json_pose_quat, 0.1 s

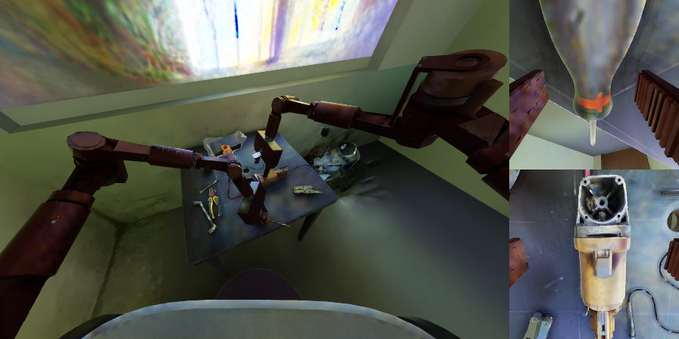R 613 -20 151, -12 20 -97, 92 38 -3, 92. L 420 -22 28, -12 -33 -94, 95 -31 -1, 57. Base. Camera 141 -1 663, 67 2 -74, 0 -100 -2
{"right": {"position": [0.613, -0.020, 0.151], "rotation": [0.103, -0.554, -0.824, -0.050], "gripper": 0.092}, "left": {"position": [0.420, -0.022, 0.028], "rotation": [0.101, 0.795, 0.579, -0.148], "gripper": 0.057}, "base": [0.000, 0.000, 0.000]}

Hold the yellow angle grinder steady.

{"right": {"position": [0.613, -0.020, 0.150], "rotation": [0.103, -0.554, -0.825, -0.049]}, "left": {"position": [0.420, -0.022, 0.027], "gripper": 0.055}, "base": [0.000, 0.000, -0.001]}
